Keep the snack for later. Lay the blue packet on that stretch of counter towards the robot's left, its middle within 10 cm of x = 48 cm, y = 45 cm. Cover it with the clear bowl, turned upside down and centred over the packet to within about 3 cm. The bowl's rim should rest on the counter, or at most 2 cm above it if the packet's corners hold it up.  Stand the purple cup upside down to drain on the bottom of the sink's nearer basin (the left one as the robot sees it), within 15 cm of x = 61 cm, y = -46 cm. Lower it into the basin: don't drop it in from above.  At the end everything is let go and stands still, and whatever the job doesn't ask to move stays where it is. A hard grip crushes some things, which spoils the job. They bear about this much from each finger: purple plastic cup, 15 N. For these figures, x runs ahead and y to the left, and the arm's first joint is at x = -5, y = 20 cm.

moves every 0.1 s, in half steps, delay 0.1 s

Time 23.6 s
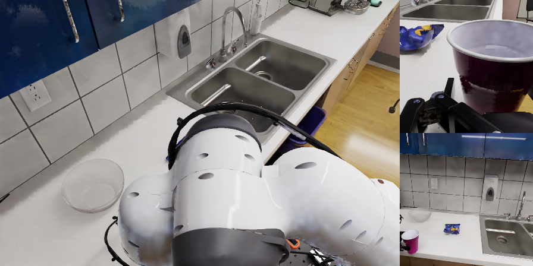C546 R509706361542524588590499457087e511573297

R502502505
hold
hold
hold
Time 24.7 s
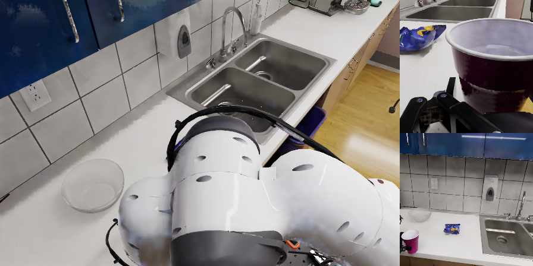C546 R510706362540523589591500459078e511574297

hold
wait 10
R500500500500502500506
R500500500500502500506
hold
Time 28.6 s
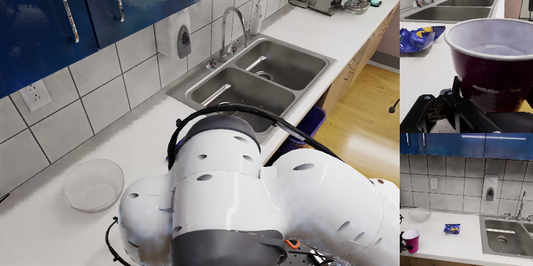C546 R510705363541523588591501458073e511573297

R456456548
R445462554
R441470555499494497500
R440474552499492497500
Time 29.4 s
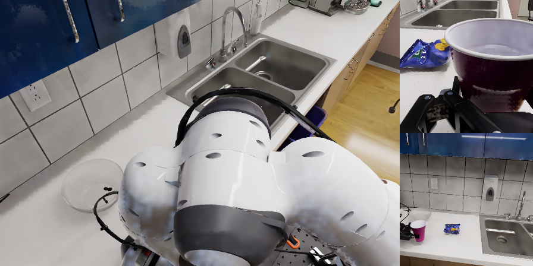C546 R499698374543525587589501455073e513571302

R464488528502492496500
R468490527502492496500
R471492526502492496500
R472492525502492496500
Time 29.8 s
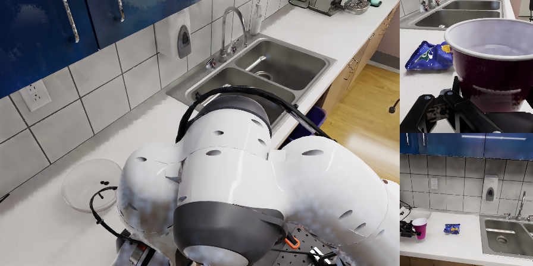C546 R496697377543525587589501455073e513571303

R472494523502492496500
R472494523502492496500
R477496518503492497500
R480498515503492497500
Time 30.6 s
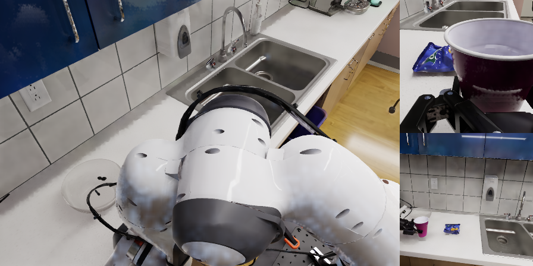C546 R493696380542525587590501457073e513571304

R491498505
R495496502
hold
hold
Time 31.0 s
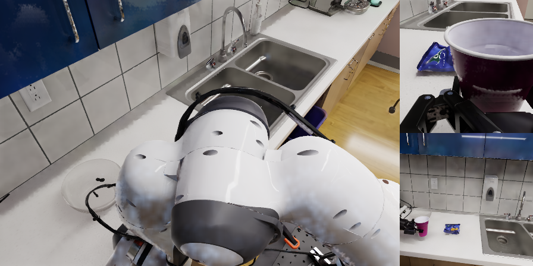C546 R491696380540524588591500458073e513572304

hold
R501498498520510539500
R501498498536520577500
R501500498550528610500
R502502496556532624500
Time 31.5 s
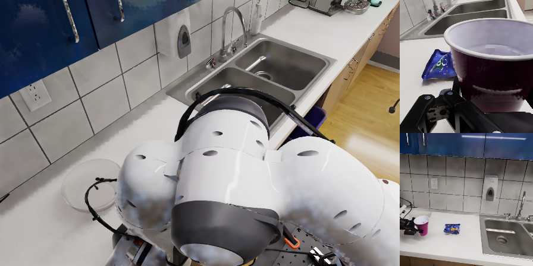C546 R491696381540523589586522455073e513572304

R502504495558534631500
R505508494559534634500
R506510492557536637500
R507514490557536637500
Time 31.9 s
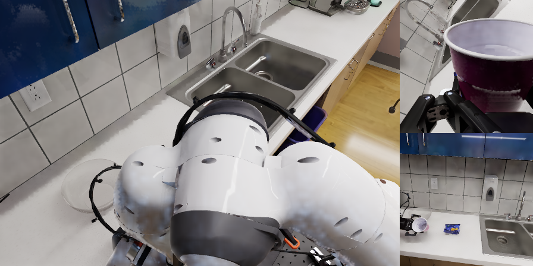C546 R490694382539521589546580461073e512572302

R509514491554536638500
R509514489554538638500
R511514490554538638500
R512514488554538638500
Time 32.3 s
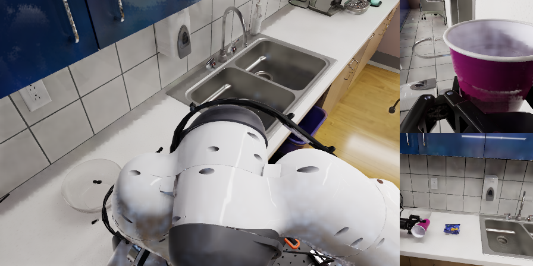C546 R490694382539521590478597488073e512573299

R511514490554538638500
R511514490553538636500
R511514490553536636500
R511514490553536636500
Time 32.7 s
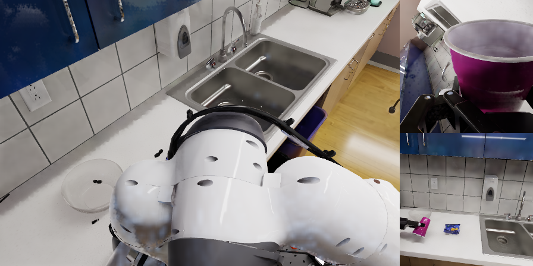C546 R490694382539521590422559520073e511573296

R512520488537526598500
R512526488522518558500
R512530488512512527500
R511534490507508514500e483534470
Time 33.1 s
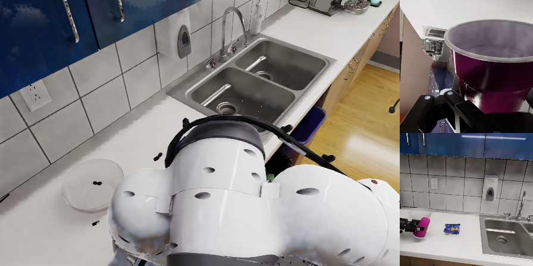C546 R490695382539520590408514536073e511574294

R508528492503506508500e486528472
R506522492501506507500
R506518492499504506500
R506516492497506507500
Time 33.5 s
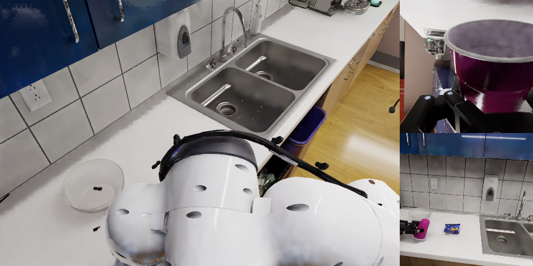C546 R491697381539517590408511538073e509578291

R508514492497506507500
R508514492497506507500
R505512494498504505500
R504508495
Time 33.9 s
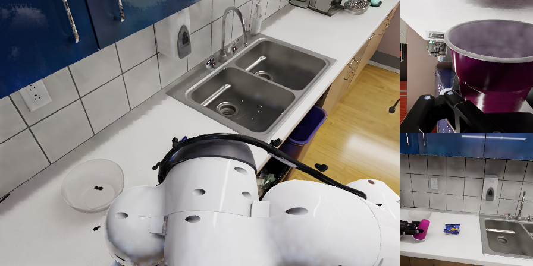C546 R491698381540519590408509539073e509578291

R503504497
hold
hold
hold
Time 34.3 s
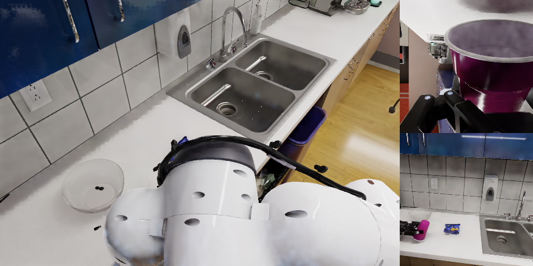C546 R491699380541520589409508540073e509579290

hold
R499500497498500499514
R498500495498500499514
R495500487500500500511
R492500479
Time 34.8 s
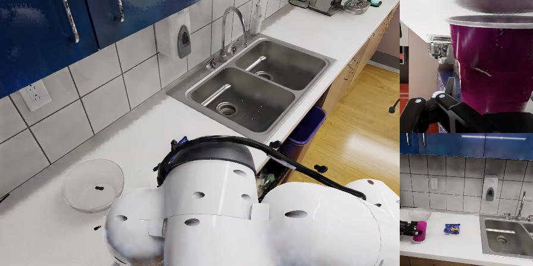C546 R491699380541520589409508540086e509579290

R488496468489496510500e518468480
R485492460478492519500e535436485
R491486467479492517500
R499476467471492520500
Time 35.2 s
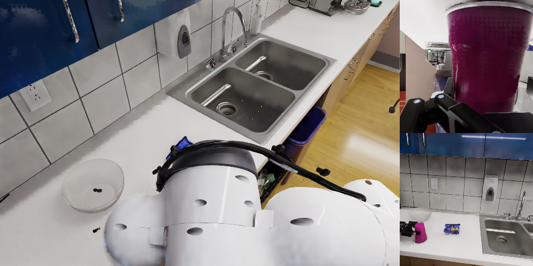C546 R488701377537526589407506537087e510577288

R503472469467490520500
R506474476472492518500e554414511
R507470484467488516500e563410521
R508472488461484513500
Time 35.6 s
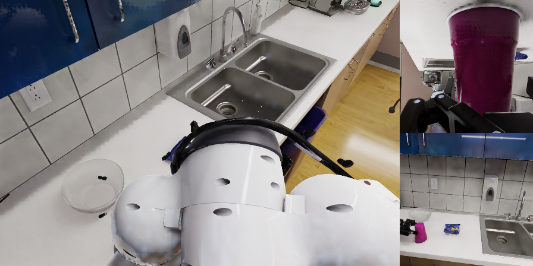C546 R487700373532541586406501534087e515568288

R508474488456478511500
R509470491451476507500
R510470491448476508500
R512468492448476508500
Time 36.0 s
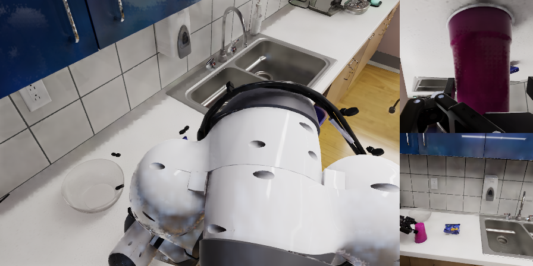C546 R486699372522559578404500527087e522558292

R512468492448476508500
R510468491448474508500
R509468491448474508500
R509468491450474508500
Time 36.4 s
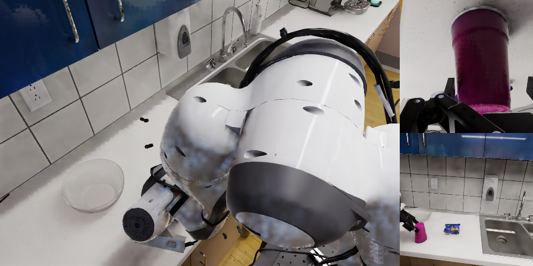C546 R486697372512578562402501518087e531550301

R510472491464480506500
R511478490479486504500
R507484484491492500500
R504490482495494498500
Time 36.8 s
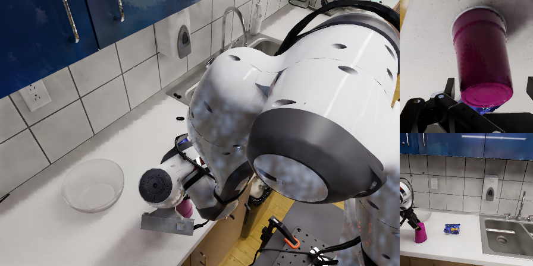C546 R487695373504587549401499510087e538546308

R503492484496494498500
R505490489496494498500
R509490495
R507490499
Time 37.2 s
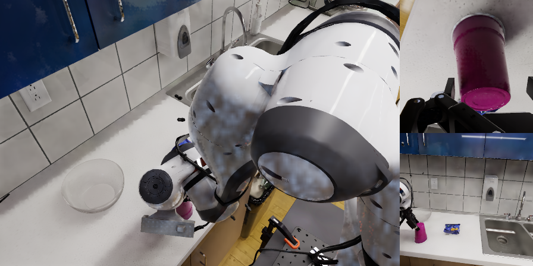C546 R487695371504588547400500508087e539545308

R505492502
R504496502
hold
hold
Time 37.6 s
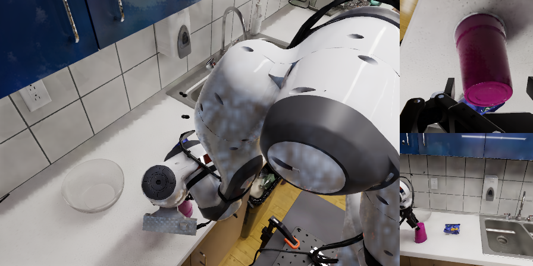C546 R487694371503589546400499507087e541544309

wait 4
R504506511
R507510518
R508514517503502499478
R506520516503500499478
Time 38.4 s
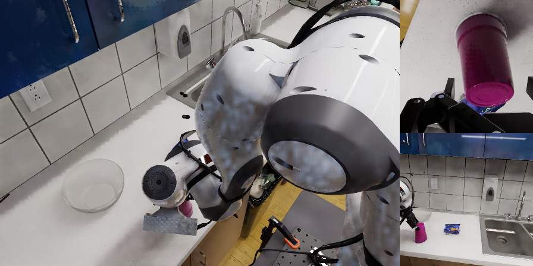C546 R488694371503589546400500508085e541544309

R503524512503500499482
R498528510502500501492
R493524510
R491526511
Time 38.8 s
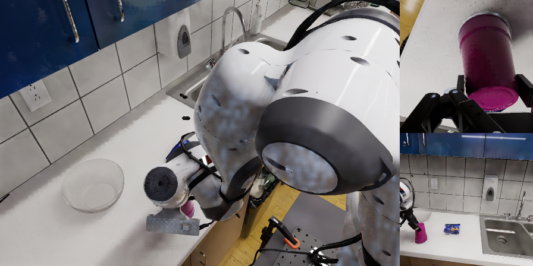C546 R490696372505588546400502508064e540545309

R487526510
R487526510
R486528507
R486530507
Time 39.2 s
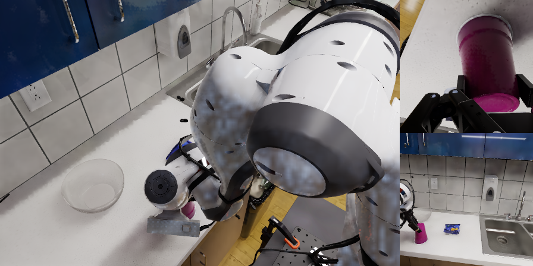C546 R490698372505588547400502508065e538546309

R488528508
R489526506
R489526504
R489526504
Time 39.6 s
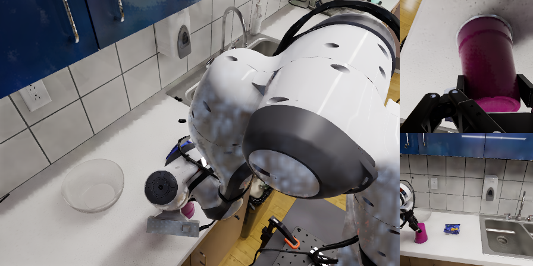C546 R490698372505588547400501508065e537547309

R489524504
R489524504
R490524502
R490524502
R493524501
R494522499
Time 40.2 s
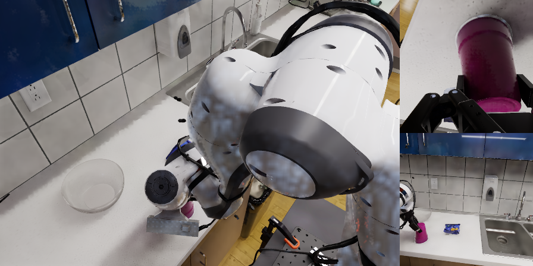C546 R489698373504588547400500508065e537547310

R496522500
R496522500
R500488509
R505454518
R509420524
R513390530
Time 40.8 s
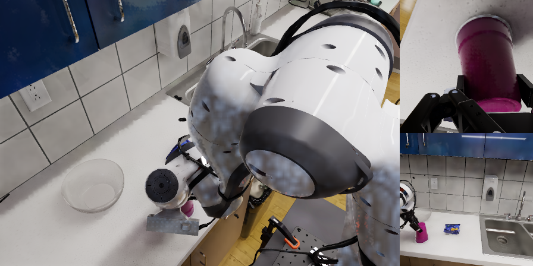C546 R489697374504588547400500508065e538546310

R523370528
R531364523498498499500
R532400508
R528438495
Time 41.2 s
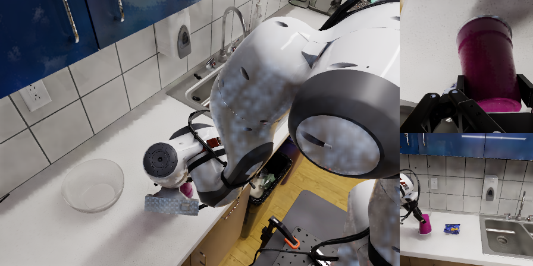C546 R489682381503587549400499507065e549540310

R524472486
R519490487
R516494489
R510494493
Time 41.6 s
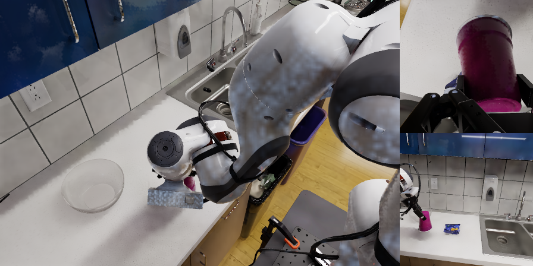C546 R491677380503588548400500506065e557537309

R504492495
R501492498
R499494497
hold
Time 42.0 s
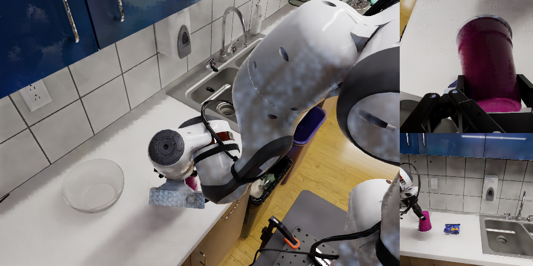C546 R492676380503588547400500507065e558536309

hold
hold
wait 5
R514502528
R528502554500498500500
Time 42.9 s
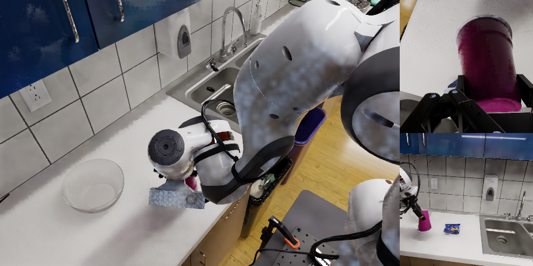C546 R492676379503588547400500506065e559536309

R541502580
R533502574
R530504579500494504500
R527506582500492504500
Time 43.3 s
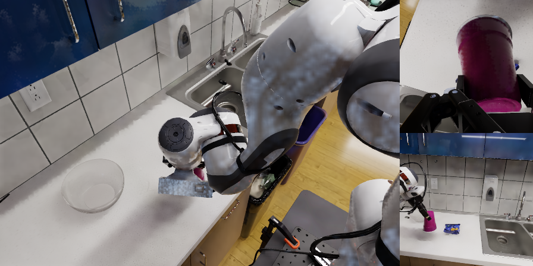C546 R499675387505588547400501508065e560536311

R531510593501490503500
R524510579501490503500
R525510581502490501500
R526510584502490501500
